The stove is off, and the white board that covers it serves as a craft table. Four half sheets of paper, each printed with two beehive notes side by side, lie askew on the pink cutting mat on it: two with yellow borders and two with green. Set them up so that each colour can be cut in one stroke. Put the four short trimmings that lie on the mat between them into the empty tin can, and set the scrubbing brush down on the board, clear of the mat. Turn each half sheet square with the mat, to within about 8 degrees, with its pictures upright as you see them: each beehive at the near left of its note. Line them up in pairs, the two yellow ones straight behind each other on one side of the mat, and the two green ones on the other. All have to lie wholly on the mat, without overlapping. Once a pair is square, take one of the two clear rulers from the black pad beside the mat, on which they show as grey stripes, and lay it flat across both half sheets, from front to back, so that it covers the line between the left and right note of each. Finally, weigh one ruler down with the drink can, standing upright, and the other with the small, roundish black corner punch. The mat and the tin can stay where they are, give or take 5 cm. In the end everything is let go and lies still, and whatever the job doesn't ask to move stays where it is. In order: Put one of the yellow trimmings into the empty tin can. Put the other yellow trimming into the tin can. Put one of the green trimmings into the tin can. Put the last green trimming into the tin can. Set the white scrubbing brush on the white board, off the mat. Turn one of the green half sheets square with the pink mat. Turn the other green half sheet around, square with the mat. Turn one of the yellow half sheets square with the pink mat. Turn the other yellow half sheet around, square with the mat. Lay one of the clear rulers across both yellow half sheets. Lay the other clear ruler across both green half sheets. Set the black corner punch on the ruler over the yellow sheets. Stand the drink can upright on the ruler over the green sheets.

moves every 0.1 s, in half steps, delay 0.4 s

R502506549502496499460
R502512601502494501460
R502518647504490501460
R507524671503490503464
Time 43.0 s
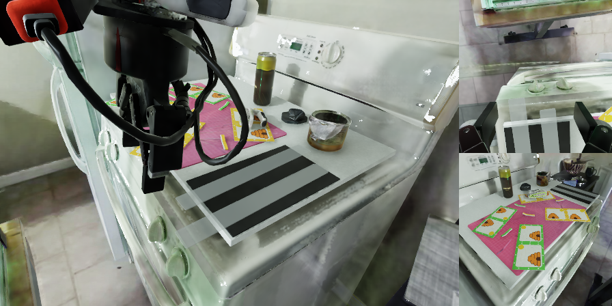C533 R476548310483599497552507415087e379458270

R513524677503490503473
R518522678504492505483
R521520677504492505492
R521520677504492505500
R522520679504492505500
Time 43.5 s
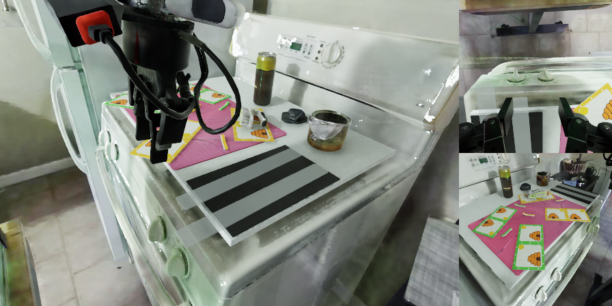C533 R474551332484599499558509419047e385456274

R520520679504492505500
R521520681504492505500
R521520683505492505500
R520520686505494505500
R520522686505494505500
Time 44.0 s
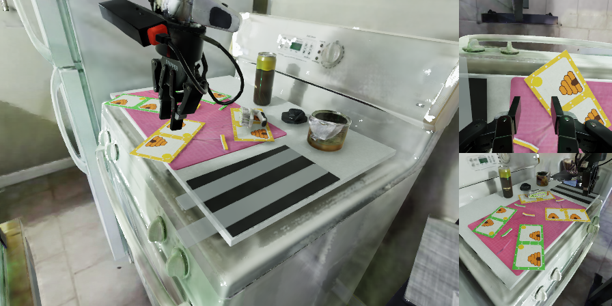C533 R475555362483598501564512424039e399455288

R518522688504492507500
R518522688504492507500
R519528677504492507500
R516534664502494508500
R514526615500496506500
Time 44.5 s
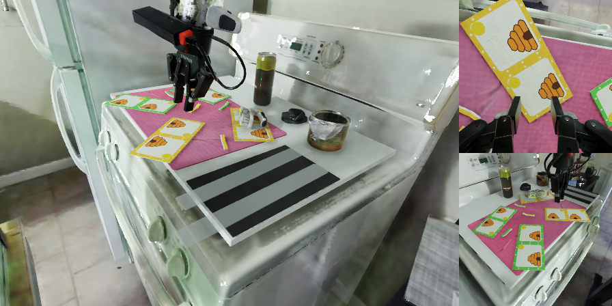C533 R475559393481598503569515429039e413459305

R512514570500500506500
R510500535
R506488515
R502484508
R500486506
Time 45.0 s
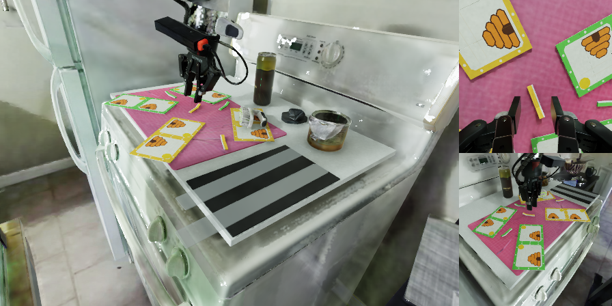C533 R477565418480598504573518434039e423467320

R500492506
R501498504
R501504504
R502504501
hold
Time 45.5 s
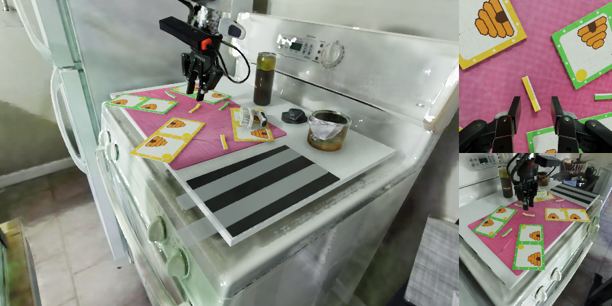C533 R478563420479598504572518433039e425469322

hold
hold
hold
hold
hold
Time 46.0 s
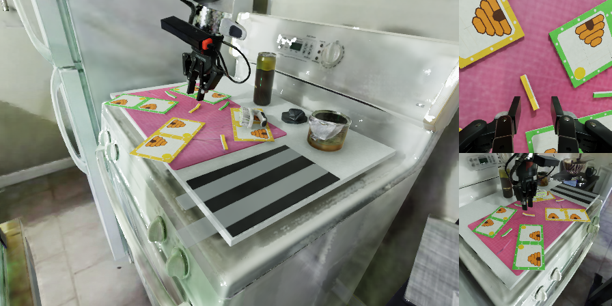C533 R478564420478597504571519432039e426470323

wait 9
R499504498499486490500
R500508500496474480500
R502514501496464472500
R503518503498458465500
R504522505501460466500
R504524501501462468500
R504520499501472475500
R505520496501480481500
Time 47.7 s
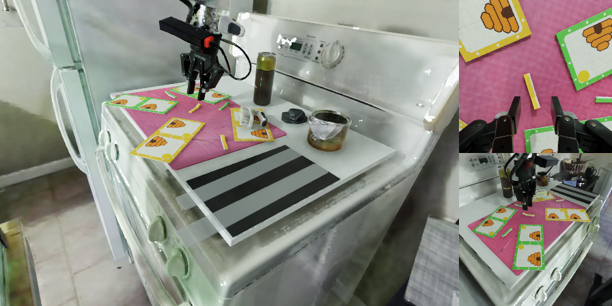C533 R478565421485599500580512441039e425470323

R505522496502486487500
R505518496501490489500
R505520496502492491500
R506522498502492491500
R506520500502492491500
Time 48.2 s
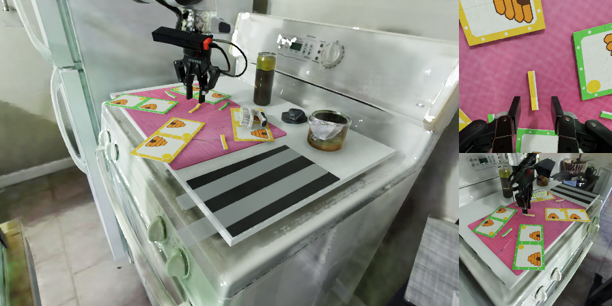C533 R478568421496600499588503453039e422469323

R506522500502492491500
R506524500502492491500
R507522502502492491500
R507524502502494491500
R507526502502494491500
